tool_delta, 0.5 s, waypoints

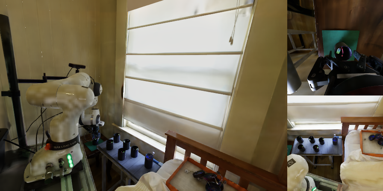R -460 773 1113, 0 100 0, -77 0 64, 86. Camera 556, 2 22 97, 100 -7 0

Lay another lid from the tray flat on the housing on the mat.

R500473342500500500499
